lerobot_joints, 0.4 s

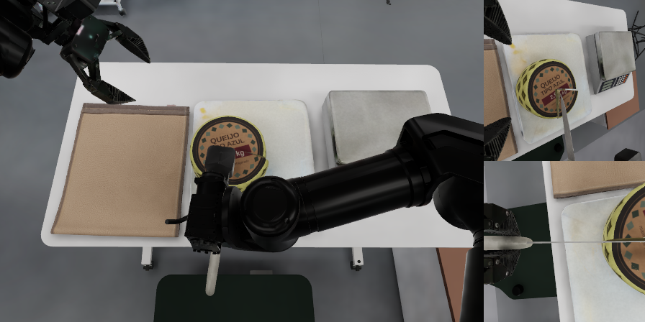R joints -90 -23 102 -126 -174 -20 -80, 258 37 177, -5 0 -100, -10 -100 0, 16. L joints -90 42 -83 -57 34 4 -87, 562 189 300, -12 -63 -76, -98 18 0, 94. Camera 170 -9 866, 37 0 -93, 2 -100 1
{"right_j1.pos": -89.9, "right_j2.pos": -22.6, "right_j3.pos": 102.4, "right_j4.pos": -126.4, "right_j5.pos": -173.5, "right_j6.pos": -20.1, "right_j7.pos": -79.7, "right_grip.pos": 17, "left_j1.pos": -89.7, "left_j2.pos": 41.8, "left_j3.pos": -83.3, "left_j4.pos": -56.8, "left_j5.pos": 33.9, "left_j6.pos": 3.7, "left_j7.pos": -87.5, "left_grip.pos": 100}

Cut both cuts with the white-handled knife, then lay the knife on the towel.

{"right_j1.pos": -87.0, "right_j2.pos": -22.1, "right_j3.pos": 102.4, "right_j4.pos": -125.1, "right_j5.pos": -170.7, "right_j6.pos": -19.7, "right_j7.pos": -80.1, "right_grip.pos": 0, "left_j1.pos": -89.7, "left_j2.pos": 41.8, "left_j3.pos": -83.3, "left_j4.pos": -56.8, "left_j5.pos": 33.9, "left_j6.pos": 3.7, "left_j7.pos": -87.5, "left_grip.pos": 100}
